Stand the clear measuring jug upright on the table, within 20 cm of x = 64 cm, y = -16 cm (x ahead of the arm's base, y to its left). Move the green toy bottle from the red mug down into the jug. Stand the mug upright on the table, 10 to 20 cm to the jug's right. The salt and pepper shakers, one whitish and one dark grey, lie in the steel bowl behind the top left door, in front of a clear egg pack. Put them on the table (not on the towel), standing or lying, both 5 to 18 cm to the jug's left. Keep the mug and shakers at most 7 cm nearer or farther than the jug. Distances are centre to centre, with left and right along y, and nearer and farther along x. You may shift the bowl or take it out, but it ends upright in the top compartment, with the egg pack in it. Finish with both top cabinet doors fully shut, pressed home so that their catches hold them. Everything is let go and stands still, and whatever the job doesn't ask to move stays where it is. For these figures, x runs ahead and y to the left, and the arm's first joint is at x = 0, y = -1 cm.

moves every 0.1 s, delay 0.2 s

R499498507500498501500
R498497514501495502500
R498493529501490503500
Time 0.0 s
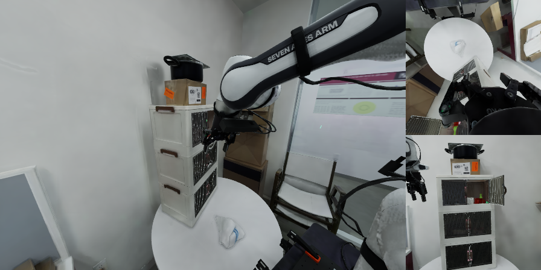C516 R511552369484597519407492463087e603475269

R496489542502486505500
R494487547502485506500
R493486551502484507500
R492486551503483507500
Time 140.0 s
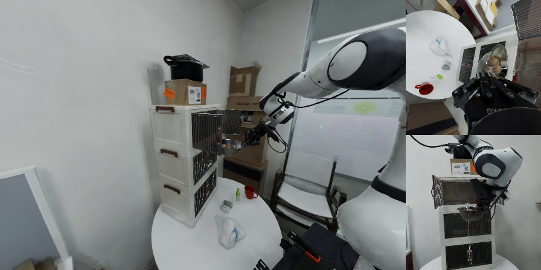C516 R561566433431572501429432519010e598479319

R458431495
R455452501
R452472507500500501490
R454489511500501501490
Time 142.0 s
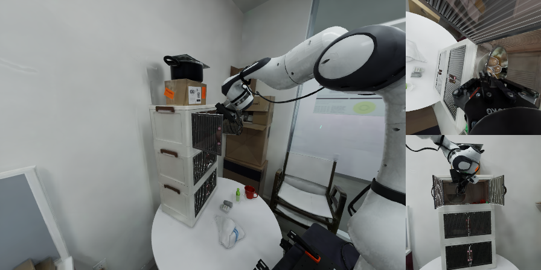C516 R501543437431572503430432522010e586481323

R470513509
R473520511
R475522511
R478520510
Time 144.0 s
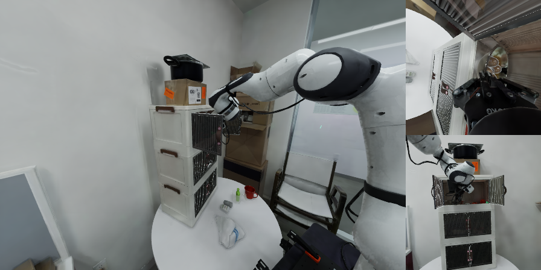C516 R485557440431573503430433524010e580487332

R497500502
R499500501
hold
hold
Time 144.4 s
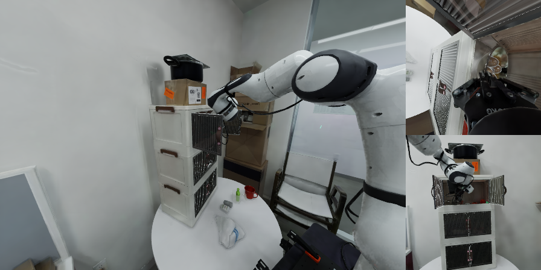C516 R484557441431572504430432522010e580487332

hold
hold
hold
hold
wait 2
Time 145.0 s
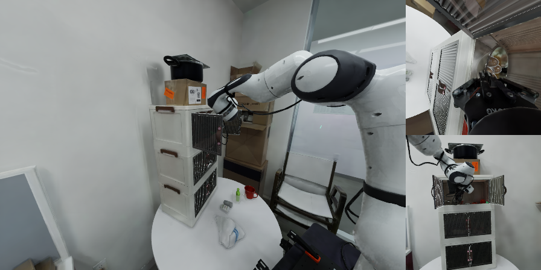C516 R484557441431572504430432522010e580488332

hold
R502500500499500500516
R502500499499500500516
R502500499500500500516
R500500498500500500507
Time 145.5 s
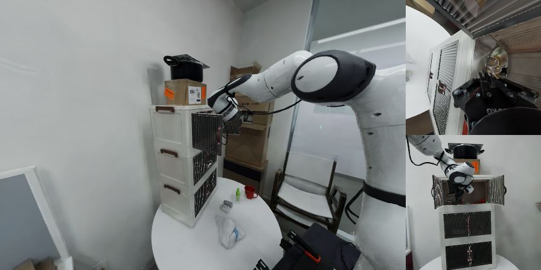C516 R484557441431572505430432522014e580488332

R499500497
R499500497
R499500497
R499500497
R500500497
R500500498
R501500498
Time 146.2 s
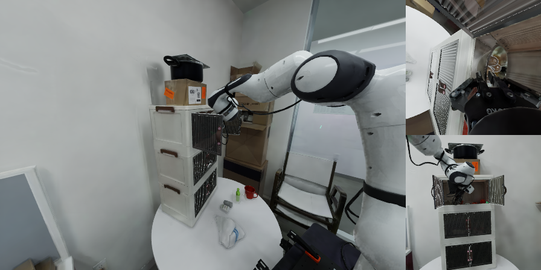C516 R484557442431572505431432523026e580487332

R504496498
R508492498
R519482497
R530473497
R545463498
R555456500
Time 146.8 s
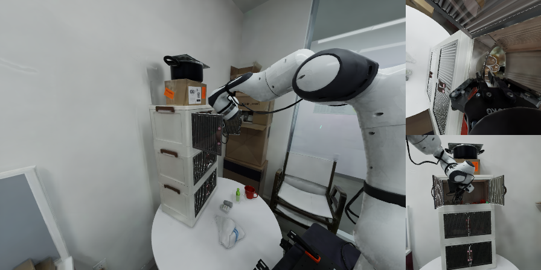C516 R485555442430572505431431522026e580487331

R557461495503497499540
R554469489506494499540
R548478484509492498540
R544485477511491498540
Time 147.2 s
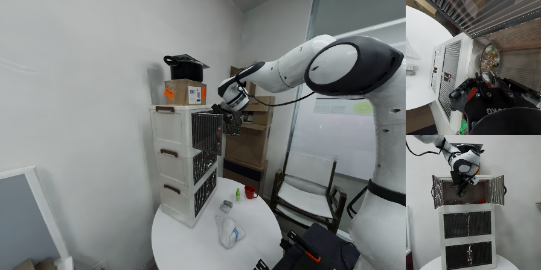C516 R499542442430571506431430520034e585483326

R543487472512489498540
R541489471512489499532
R541489467513489499523
R540489464514488498515
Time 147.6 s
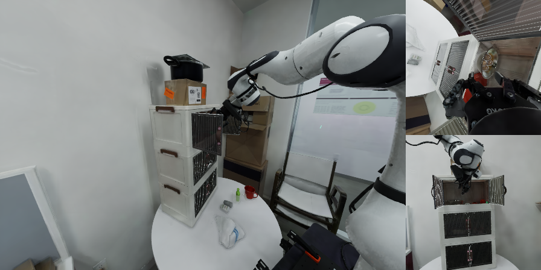C516 R511536438430571508429430505068e589479318

R536490465513489498506
R534490462514489498500
R533490459514488498500
R528492463513489499500
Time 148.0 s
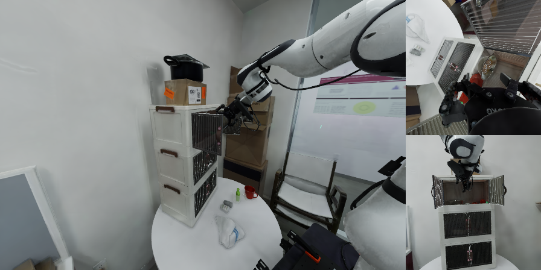C516 R521532430430571510429431486087e591475307

R527492460513488499500
R526492458515487498500
R522494464512489498500
R520494460514489498500
